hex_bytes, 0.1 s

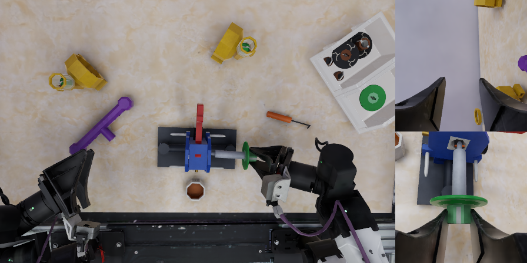R 152 684 -142, -89 42 16, 4 -28 96, 28. L -211 580 -120, 85 11 52, -1 98 -19, 45. Camera 783, 3 99 -11, 100 -3 0

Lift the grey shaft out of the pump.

8057FC811800800800FFF8008008008008008007FF
